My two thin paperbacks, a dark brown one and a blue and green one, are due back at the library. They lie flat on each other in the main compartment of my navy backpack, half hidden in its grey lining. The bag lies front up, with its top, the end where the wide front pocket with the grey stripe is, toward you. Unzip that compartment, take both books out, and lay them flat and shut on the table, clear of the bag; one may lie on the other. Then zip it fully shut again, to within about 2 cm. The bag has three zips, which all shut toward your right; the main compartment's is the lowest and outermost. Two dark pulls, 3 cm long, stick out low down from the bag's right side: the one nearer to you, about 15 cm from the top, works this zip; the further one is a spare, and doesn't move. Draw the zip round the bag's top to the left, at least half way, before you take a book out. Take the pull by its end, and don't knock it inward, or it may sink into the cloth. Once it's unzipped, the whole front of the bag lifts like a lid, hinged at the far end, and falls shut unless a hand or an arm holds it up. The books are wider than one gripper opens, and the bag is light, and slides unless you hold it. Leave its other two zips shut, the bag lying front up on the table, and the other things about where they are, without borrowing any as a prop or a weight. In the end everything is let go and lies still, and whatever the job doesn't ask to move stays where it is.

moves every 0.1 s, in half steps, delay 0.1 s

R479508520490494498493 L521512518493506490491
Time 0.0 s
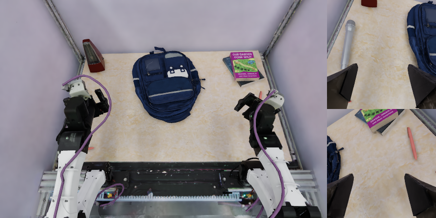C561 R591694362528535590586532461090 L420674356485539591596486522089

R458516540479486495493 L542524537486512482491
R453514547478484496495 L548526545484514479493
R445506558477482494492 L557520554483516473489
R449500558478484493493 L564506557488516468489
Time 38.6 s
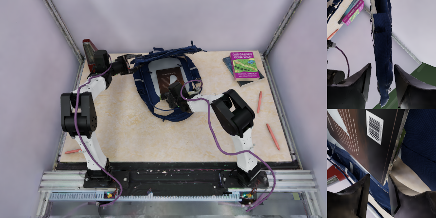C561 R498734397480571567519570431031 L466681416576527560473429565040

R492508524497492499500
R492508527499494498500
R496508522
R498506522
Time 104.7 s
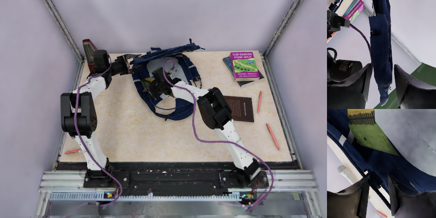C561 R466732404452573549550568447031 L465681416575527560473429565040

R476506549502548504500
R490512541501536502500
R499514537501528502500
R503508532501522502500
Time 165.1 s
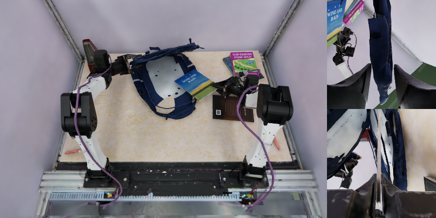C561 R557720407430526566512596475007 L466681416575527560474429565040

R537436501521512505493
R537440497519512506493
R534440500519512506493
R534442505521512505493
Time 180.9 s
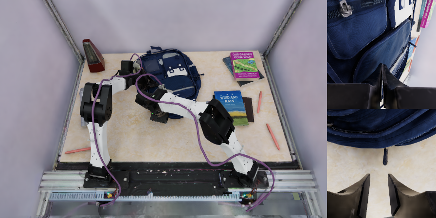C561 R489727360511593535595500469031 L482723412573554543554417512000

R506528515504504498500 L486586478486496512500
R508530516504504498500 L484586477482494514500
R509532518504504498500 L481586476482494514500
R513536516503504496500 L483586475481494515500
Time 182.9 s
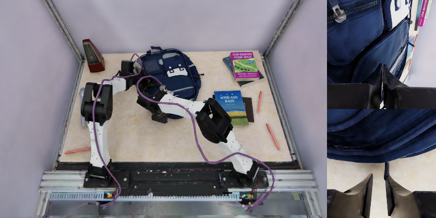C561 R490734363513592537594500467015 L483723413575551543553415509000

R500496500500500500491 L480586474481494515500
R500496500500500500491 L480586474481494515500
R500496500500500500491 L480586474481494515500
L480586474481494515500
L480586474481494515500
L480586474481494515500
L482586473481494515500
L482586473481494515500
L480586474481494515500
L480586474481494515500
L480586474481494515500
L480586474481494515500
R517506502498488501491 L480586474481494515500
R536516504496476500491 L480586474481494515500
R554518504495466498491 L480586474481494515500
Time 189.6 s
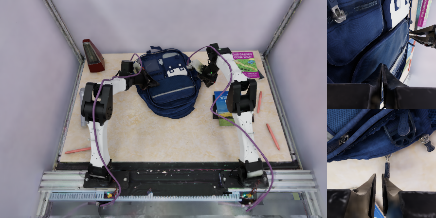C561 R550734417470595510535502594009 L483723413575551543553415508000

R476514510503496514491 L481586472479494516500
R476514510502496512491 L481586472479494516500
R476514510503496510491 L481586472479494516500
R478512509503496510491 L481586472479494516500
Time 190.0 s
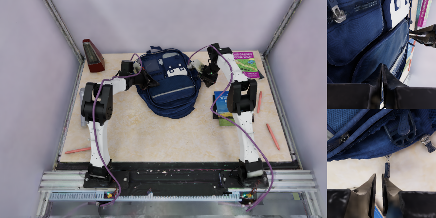C561 R550734417468594509535503594009 L483723413575551543553415508000

R477512508504496507491 L481586472479494516500
R477512508504496507491 L481586472479494516500
R477512508504498507491 L481586472479494516500
R483510507503498505514 L481586472479494516500
R488506504501500502506 L481586472479494516500
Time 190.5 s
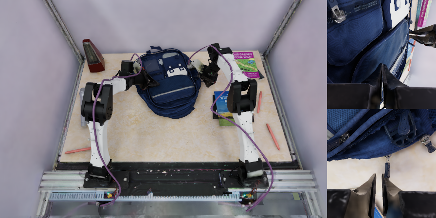C561 R550734417468594509535503594009 L483723413575550543553415508000

R496504500500500500519 L478574471479494516500
R506496490495502494510 L474562468479494516500
R512472485497502499512 L469534462479494516500
R519458481499502503500 L463506456479494516500
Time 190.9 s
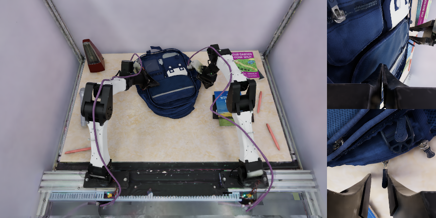C561 R549736418466594510534503594027 L483723413575551543553415508000

R522454477500502504500 L465494455481494515500
R526430473504504512500 L462462452484496513500
R532410470509506518500 L461428460491496509500
R536382461515516524500 L457394466497496508500
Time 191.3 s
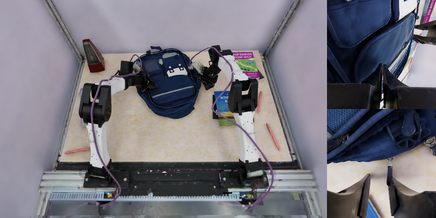C561 R550736415463593508535506594030 L481723408572558539556419517000

R535356459522524529500 L456370471503498505500
R524358467524524528500 L465398480505498504500
R512378480522522525500 L474434489
R505412488516518519500 L481472490
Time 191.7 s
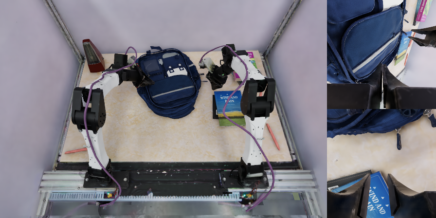C561 R556722409454587517542505590030 L477708405570559540557420517000

R502444483507514514500 L485490492
R502456478503512510500 L487488496
R505450479505512509500 L488486499
R506440481506512508500 L490484503
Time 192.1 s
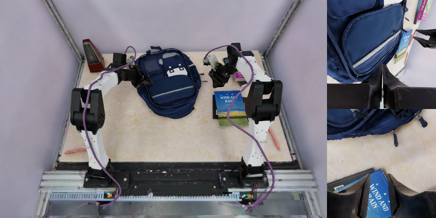C561 R556718408450584522546504588030 L476708404570561538558421519000

R509436482508512507500 L495484503
R510438484508512507500 L498488501
R507448483505508506500 L500496500
R506456486505508504500
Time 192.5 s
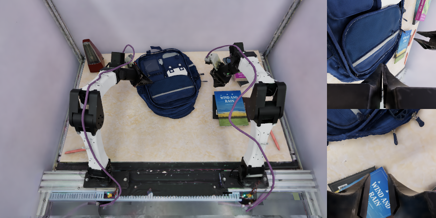C561 R557715407448582526549504587030 L475705404570560540558421517000

R506462486504506503500
R506464486504506503500 L502504499
R506462486504506503500 L500504500
R505458488504506503500 L500504500
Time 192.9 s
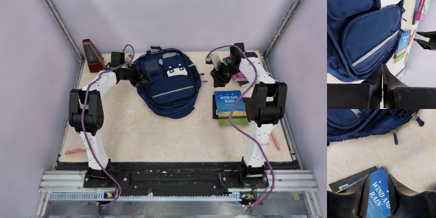C561 R557715407448581526550504587030 L475705404570560540558421517000

R504460491 L500504500
R503472492 L502504499
R501492493 L500504500
R500508491 L500504500
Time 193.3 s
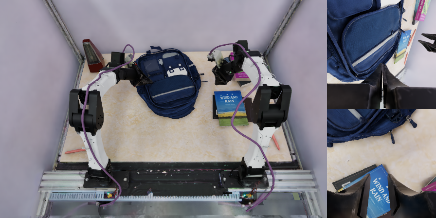C561 R557708406447579531552501586030 L475705404570560540558421517000

R501514493493500499500
R501514493495498498500
R502512495
R502510499
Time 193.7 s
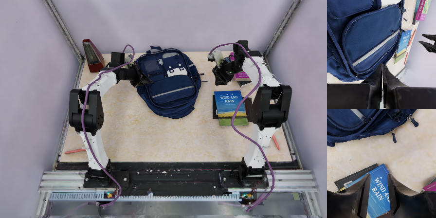C561 R557708405447580530552503585030 L475705404570560540558421517000

R501510502
R501510502
R501508502
R501508502
R502508504
R501506502
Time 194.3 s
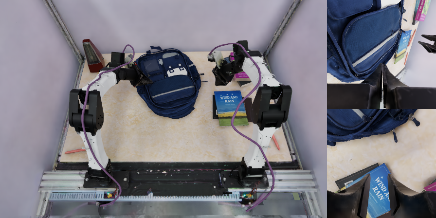C561 R557708405447580529552503586030 L475705404570560540558421517000

R501504502
hold
R501496502
R501496502
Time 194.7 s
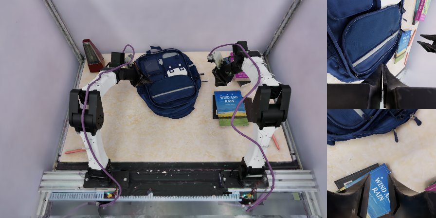C561 R557710405447580528551504586030 L475705404570560540558421517000

R501496502
R501496502
R501496502
R501496502
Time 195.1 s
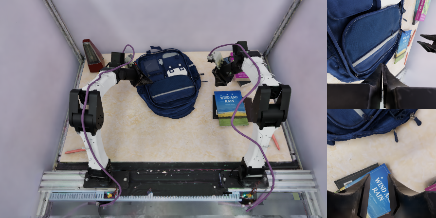C561 R558710405447580528551504586030 L475705404570560540558421517000

R501496502
R501496502
R501496502
hold
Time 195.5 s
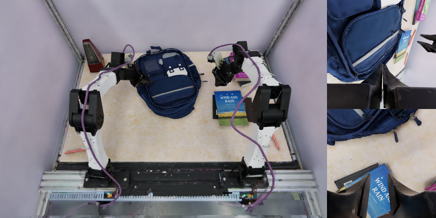C561 R558710405447580528551504586030 L475705404570560540558421517000

R501496502
hold
hold
R499496503
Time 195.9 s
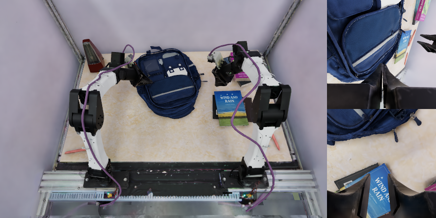C561 R558710405447580528551504586030 L475705404570560540558421517000

done
